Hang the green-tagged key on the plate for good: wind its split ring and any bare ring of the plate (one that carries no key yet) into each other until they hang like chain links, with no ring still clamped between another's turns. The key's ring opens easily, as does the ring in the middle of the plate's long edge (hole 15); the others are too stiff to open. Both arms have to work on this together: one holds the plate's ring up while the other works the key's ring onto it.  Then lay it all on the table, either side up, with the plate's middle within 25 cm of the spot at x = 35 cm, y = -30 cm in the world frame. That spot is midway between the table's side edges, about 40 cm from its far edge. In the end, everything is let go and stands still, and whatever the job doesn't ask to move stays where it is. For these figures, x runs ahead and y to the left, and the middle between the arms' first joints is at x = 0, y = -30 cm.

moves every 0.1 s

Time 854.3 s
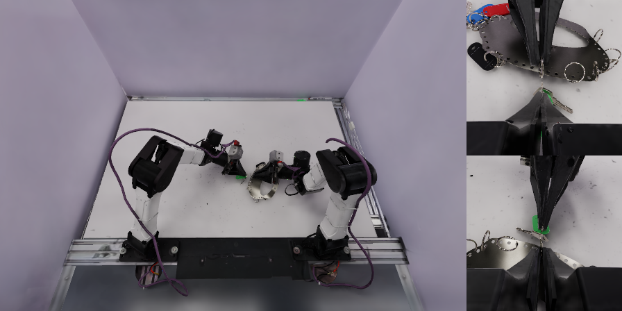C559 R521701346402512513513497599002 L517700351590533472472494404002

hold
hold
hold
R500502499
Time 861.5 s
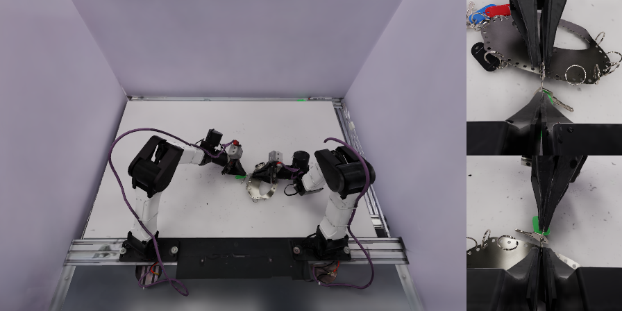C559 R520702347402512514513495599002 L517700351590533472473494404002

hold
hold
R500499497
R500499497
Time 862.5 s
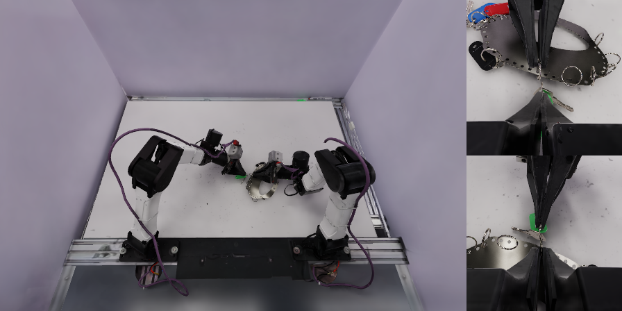C559 R521703347402513515515496599002 L517700351590533472473494404002

R500498499
hold
hold
hold
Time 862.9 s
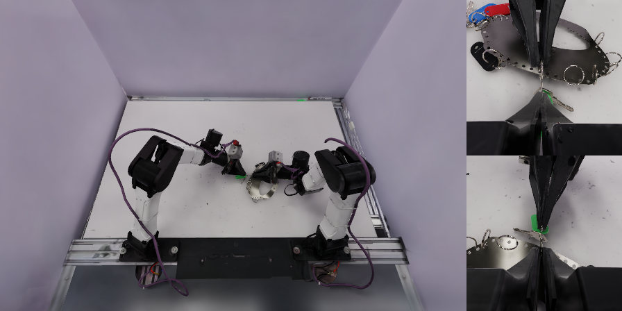C559 R521702346402513514514496599002 L517700351590533472473494404002

hold
hold
hold
R499501500
R498502500
R498502500
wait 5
R499502500
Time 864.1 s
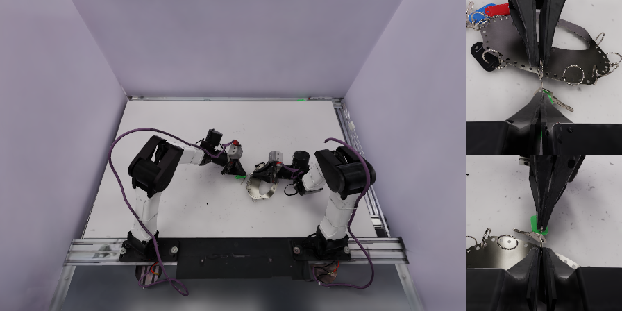C559 R520702347402512514513494599002 L517700351590533472473494404002

R499503500
R500503500
R500504499
R500503499
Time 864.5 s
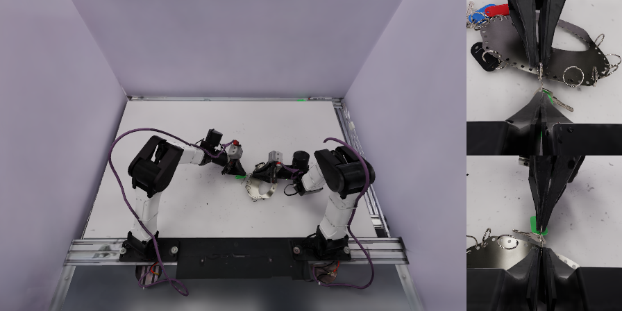C559 R520702347402512514513494599002 L517700351590533472473494404002

R500502499
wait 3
R501501498
R502500497
R502500497
R502501497
R502501497
R502500497
R502501497
R502500497
R502500498
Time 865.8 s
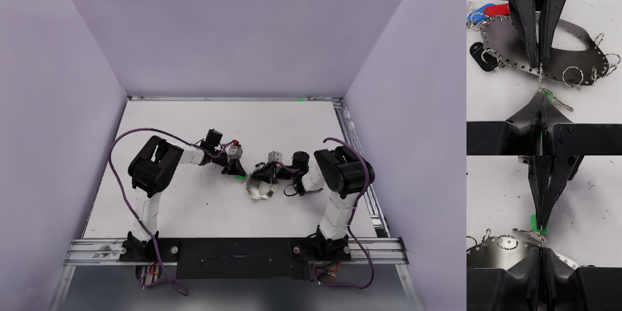C559 R520703346402513515514495599002 L517700351590532472472493404002

R502499498
hold
R500498499
R499498500
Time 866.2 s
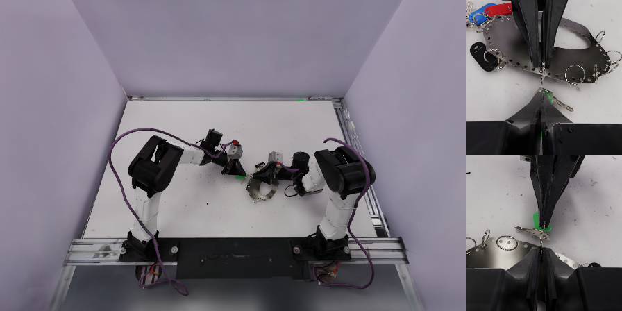C559 R521703346402513514514497599002 L517700351590532472472493404002

R499498501
R500497501
R500498502
R500498503
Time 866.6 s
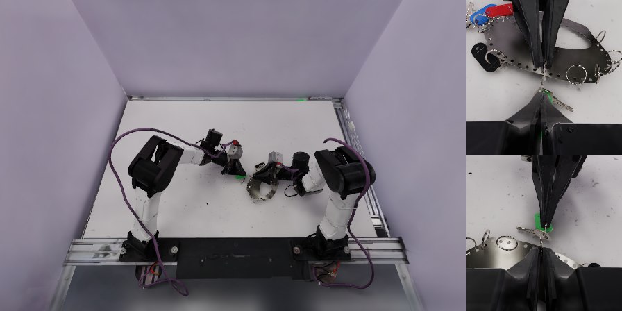C559 R521703345402513514514497599002 L517700351590532472472494404002

R499498503
R499498503
R499498503
R500498503
R500498503
R500498503
R499498503
R499499503
R500498503
R500499503
R500499502
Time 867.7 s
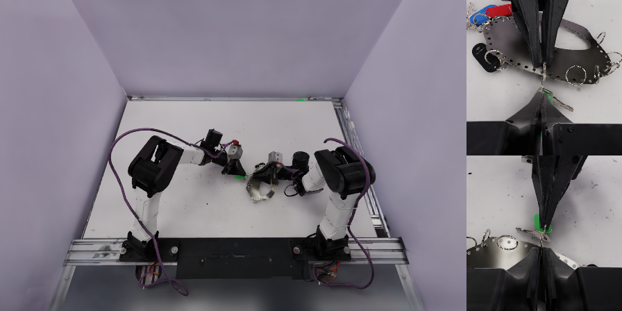C559 R520702346402513514513496599002 L517700351590532472472494404002

hold
hold
hold
R500500501
R501500502
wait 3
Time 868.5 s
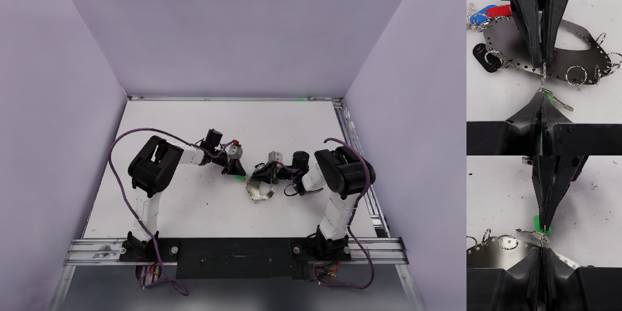C559 R520702346402512513512496599002 L517700351590532472472494404002

hold
hold
hold
hold
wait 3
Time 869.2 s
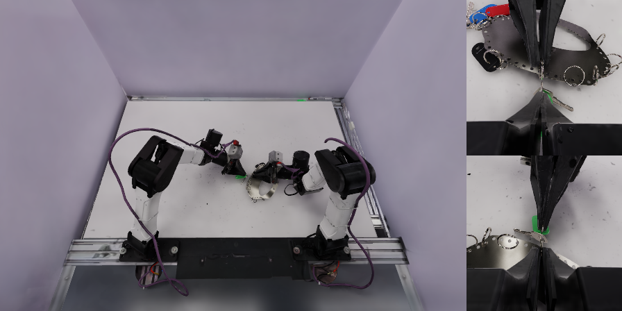C559 R521702346402512513513495599002 L517700351590532472472494404002

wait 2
R500502499
R499502499
R499501499
R499501498
R499501498
R499501498
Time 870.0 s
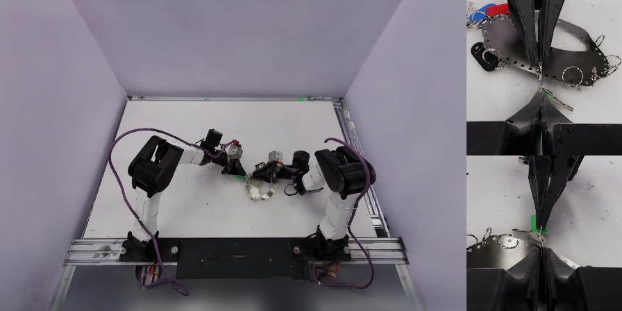C559 R521702347402513514514495599002 L517700351590532472472494404002

R499501498
R500501498
R500501498
hold
R500501498
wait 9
R499500499
hold
hold
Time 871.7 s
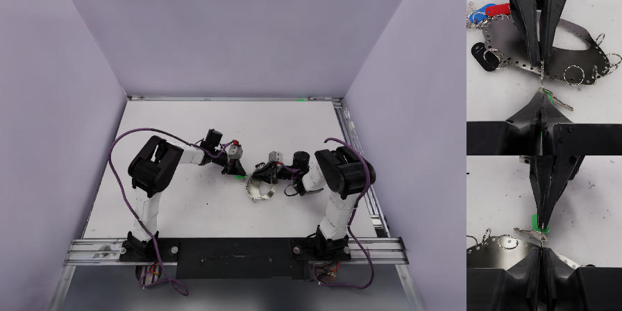C559 R521702346402513514514495599002 L517700351590532472472494404002

hold
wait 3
R499501500
hold
hold
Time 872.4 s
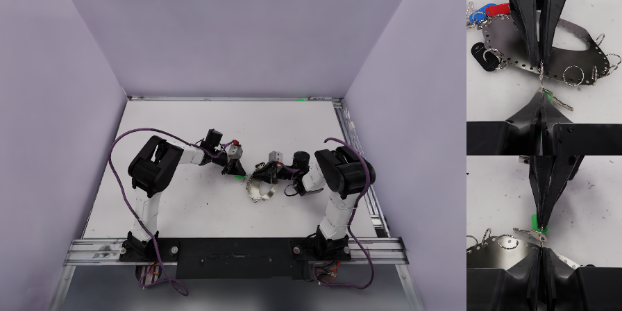C559 R521702346402513515514495599002 L517700351590532472472494404002

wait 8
R497500500
R494500501
R495500501
R495499501
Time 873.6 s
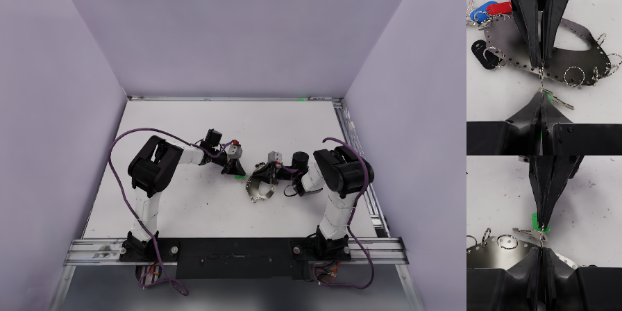C559 R520703346402513515515496599002 L517700351590533472473493404002

R496498501
R497498501
R497498501
R497498501
R497498501
R497498501
R498498501
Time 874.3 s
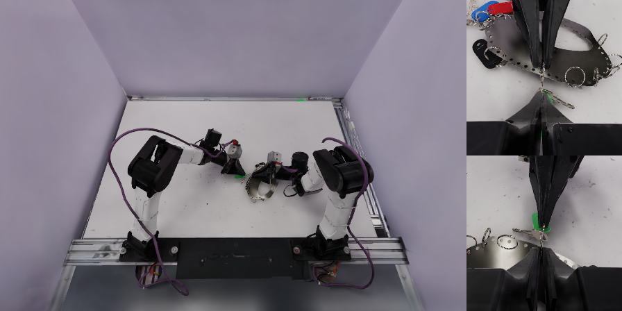C559 R520703346402513515515496599002 L516700352590533473473493404002

R498498501
R498498501
R498498500 L502499499
R499498500 L502499499
R499498500 L502499499
R499498500 L502499499
R499498500 L502499499
L502499499
L502499499
L502499499
L502500499
L502499499
R500498501 L502500499
R501497502 L501500499
R501497502
